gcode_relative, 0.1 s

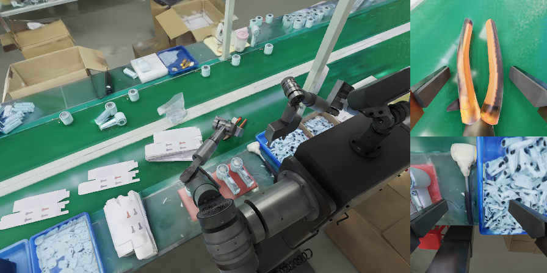R 328 -120 159, 5 0 -100, -1 -100 0, 80. L 586 -72 10, 28 -61 -75, -91 -42 0, 77. Camera -120 513 1137, 52 -29 -80, -48 -88 0

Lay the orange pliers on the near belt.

T1 G91 G1 X0.0 Y0.0 Z0.0 A0.0 B0.0 C0.0 S80.0
T2 G91 G1 X-0.4 Y0.7 Z7.0 A0.0 B0.0 C0.0 S77.3
